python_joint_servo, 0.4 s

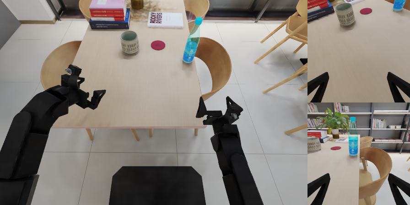R joints 18 3 1 -103 -2 -1 -6, 485 -208 110, 100 1 1, 1 -100 1, 99. L joints -2 -27 3 104 25 -26 -40, 534 262 128, 78 -35 -52, -48 -87 -12, 99. Torso joints 60. Base. Camera 217 26 558, 49 0 -87, 0 -100 0
right.servo_j([0.316, 0.045, 0.013, -1.796, -0.034, -0.014, -0.101])
right.gripper.move(0.099)
left.servo_j([-0.042, -0.475, 0.051, 1.808, 0.440, -0.449, -0.707])
left.gripper.move(0.099)
torso.move(0.060)
base.move(0.000, 0.000, 0.000)

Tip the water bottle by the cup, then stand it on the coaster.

base.move(0.020, 0.004, 0.000)
